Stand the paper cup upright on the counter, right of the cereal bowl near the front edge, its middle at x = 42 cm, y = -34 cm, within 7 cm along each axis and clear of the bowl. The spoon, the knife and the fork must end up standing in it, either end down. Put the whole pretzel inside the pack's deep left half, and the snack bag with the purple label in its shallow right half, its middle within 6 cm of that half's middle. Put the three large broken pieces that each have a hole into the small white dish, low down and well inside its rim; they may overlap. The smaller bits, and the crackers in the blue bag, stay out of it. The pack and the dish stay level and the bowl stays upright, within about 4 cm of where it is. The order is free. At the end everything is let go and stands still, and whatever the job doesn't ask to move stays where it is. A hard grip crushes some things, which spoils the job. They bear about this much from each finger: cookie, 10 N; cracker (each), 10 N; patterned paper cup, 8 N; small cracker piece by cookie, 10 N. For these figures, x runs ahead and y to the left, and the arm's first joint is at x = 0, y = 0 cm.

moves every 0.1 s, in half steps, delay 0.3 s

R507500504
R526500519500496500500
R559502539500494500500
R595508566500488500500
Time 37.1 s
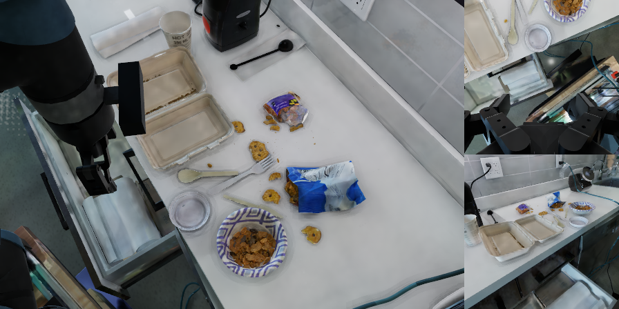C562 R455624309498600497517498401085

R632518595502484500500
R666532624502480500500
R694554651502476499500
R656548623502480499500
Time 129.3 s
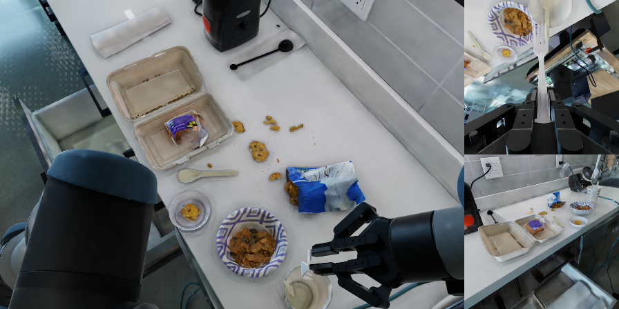C562 R532627274430571502496500400013

R526668477
R521706472
R509712471
R499678477
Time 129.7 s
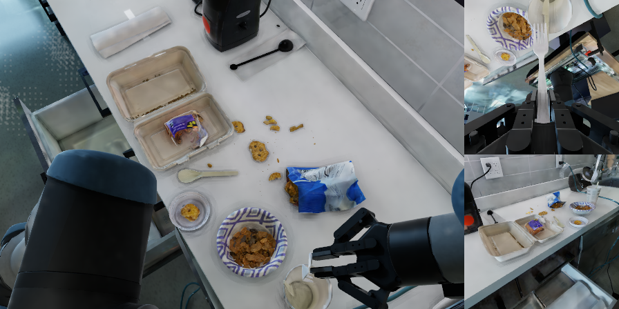C562 R534634273430571502496500400013

R494624484
R494572490
R495536495
R497514497
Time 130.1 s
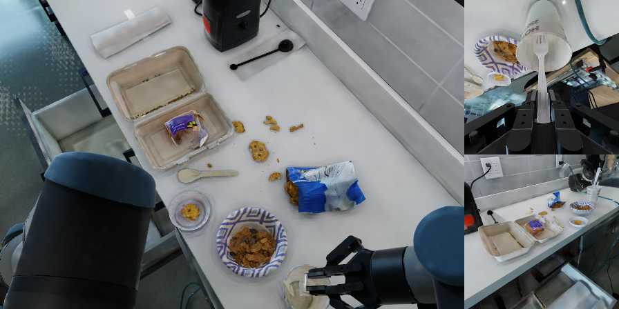C562 R536656271430571502496500400013

R499504498
hold
R500496500
R500496500
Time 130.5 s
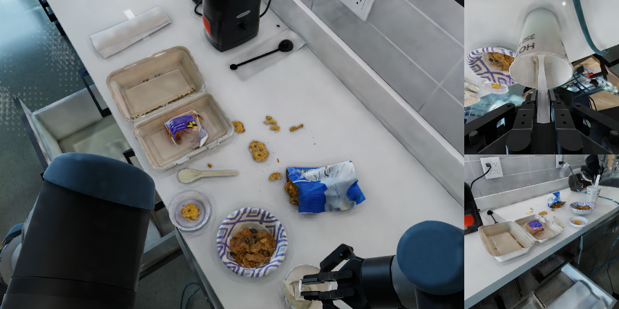C562 R535665269430571502496500400013

R500496500
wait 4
R500498500500500500515
R502500500500500500515
R502500500500500500515
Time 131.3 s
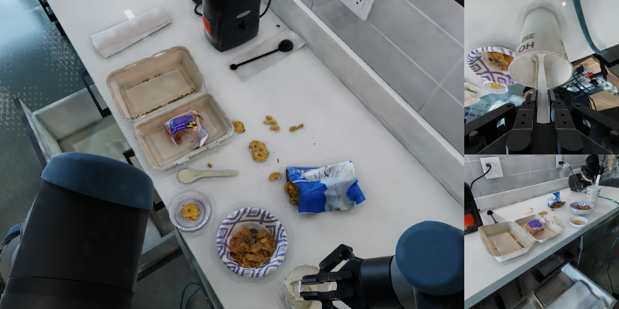C562 R535665269430571502497500400013

R502500500500500500515
R500502500500500500512
hold
hold
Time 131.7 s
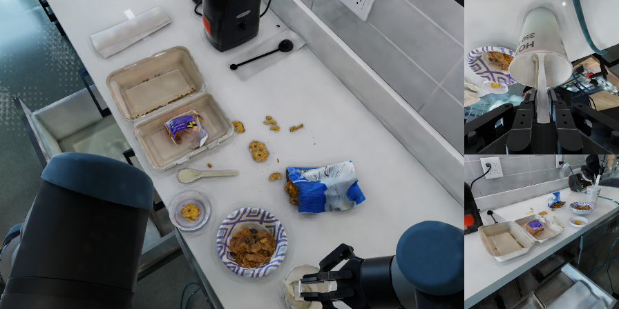C562 R535665269430571502497500400023

hold
hold
hold
hold
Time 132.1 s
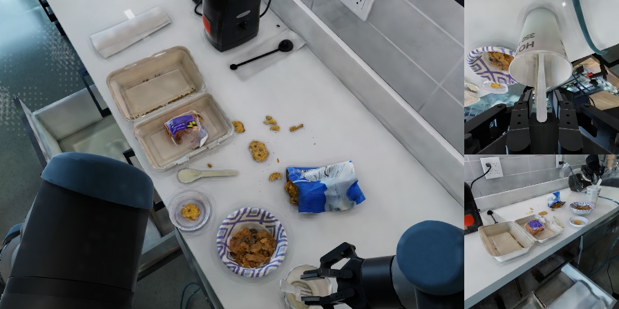C562 R535665269430572502497500400028

hold
R510490500
R521478499
R542458498
R560440498
R552432498
R539430499
R525416500500492490494
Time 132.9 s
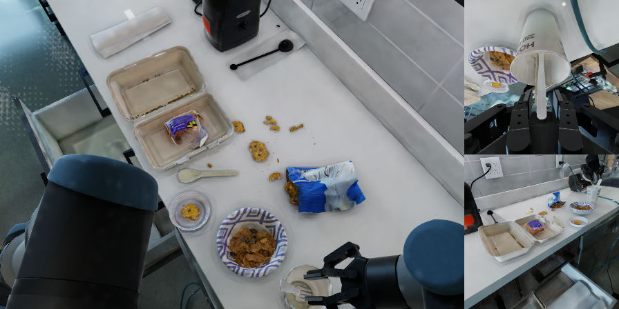C562 R537663269430571502497500400028

R514402501500486482494
R508388500501480471494
R506376501502476466490
R504400501501480471500
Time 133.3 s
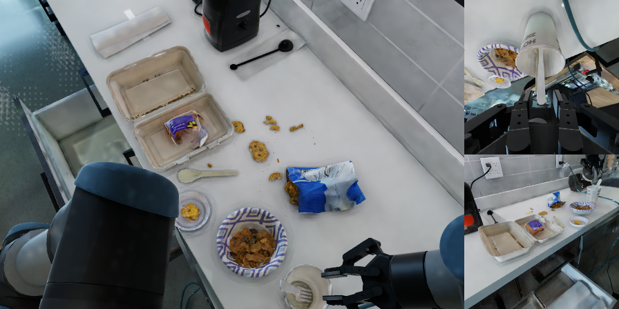C562 R542654269431572502497500400028

R501426502501486480500
R501454502501490488500
R500472502499494494500
R500482502
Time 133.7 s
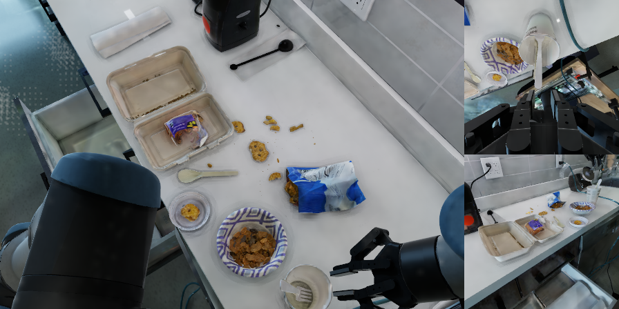C562 R543642269439579497506500400021

R499488504
R499490504
R500494502
hold
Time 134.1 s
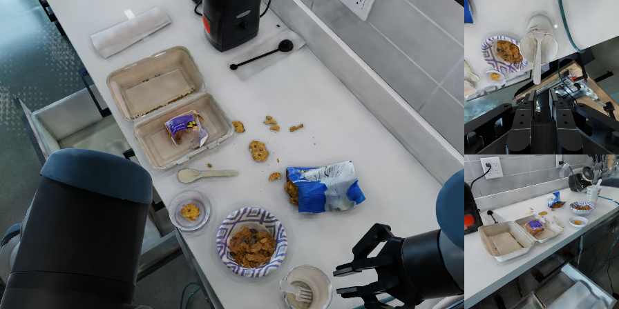C562 R543638268442581495508500400019

hold
hold
R499510514
R494534550
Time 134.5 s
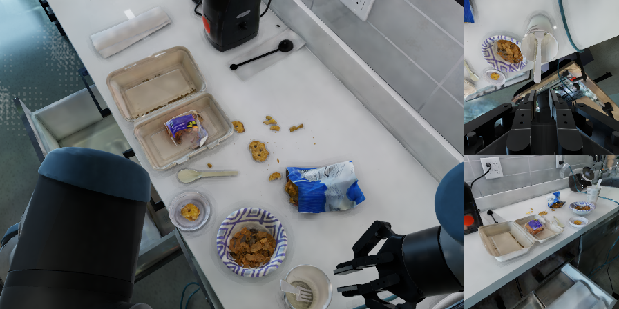C562 R543637269443582495509500400019

R484568603500502498500
R463608664
R434646719
R440624685
R407644710
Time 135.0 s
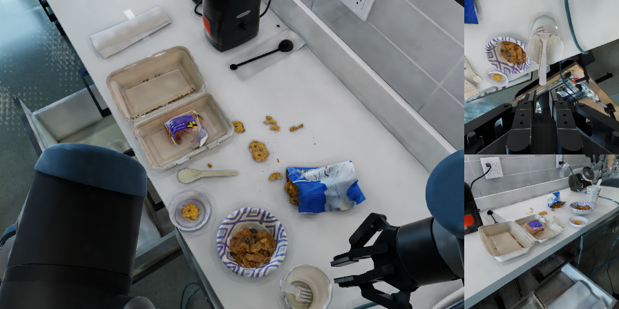C562 R543639272443582495509500400019

R425608653
R390630679
R355648696
R374622659
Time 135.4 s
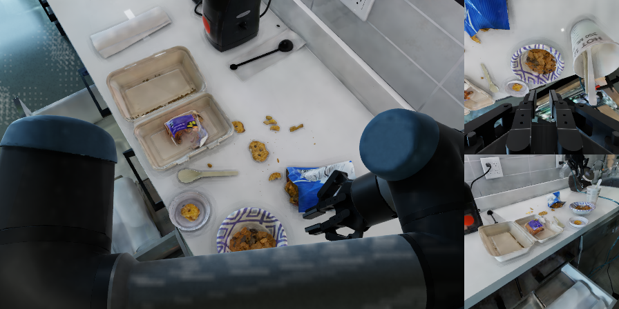C562 R536655298444583495509500400019

R346632663
R335628650
R366600612
R368592596
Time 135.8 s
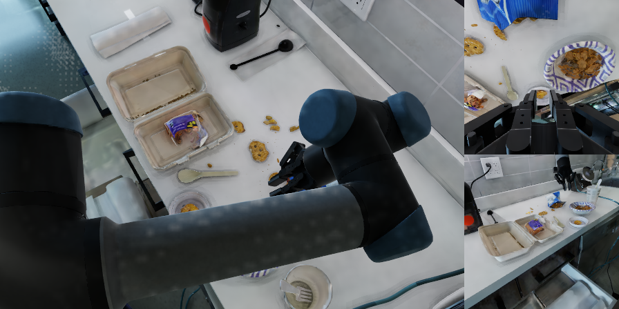C562 R522671320444583495509500400019

R395570570
R425550546
R450532527
R472518514
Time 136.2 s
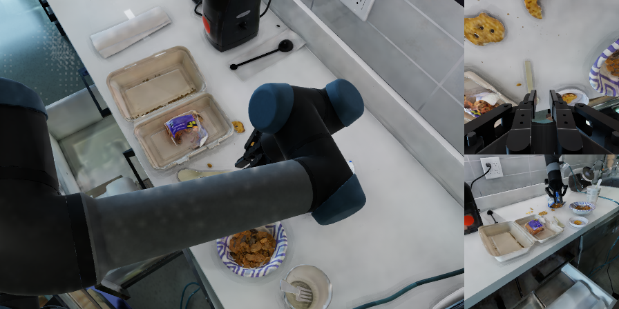C562 R507682334444583495509500400019

R484512506
R491508502
R494506501
R496504499
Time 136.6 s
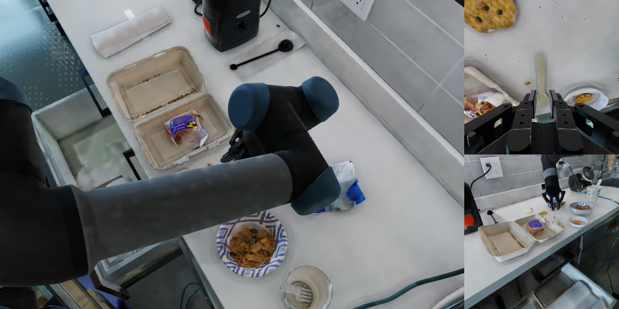C562 R498687339444583495509500400019

hold
hold
hold
hold
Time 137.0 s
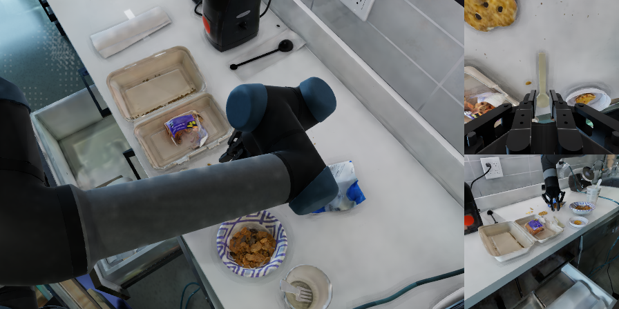C562 R497688340444582495509500400019

hold
R502520500500498502500
R502558500500494502500
R502578500500494502500
R500572500500494502500
R500556502
R498536500
R498522500
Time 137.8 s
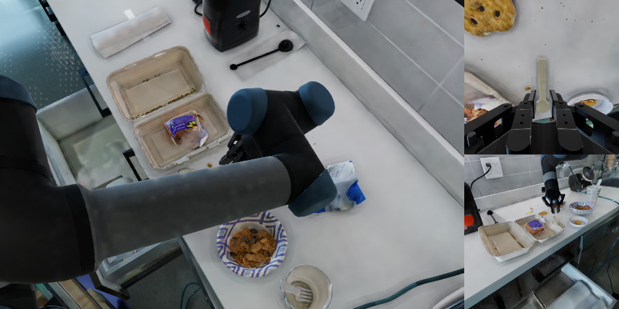C562 R497693340443582494510500400019

R498514500
R498510500
R498508500
R500506500
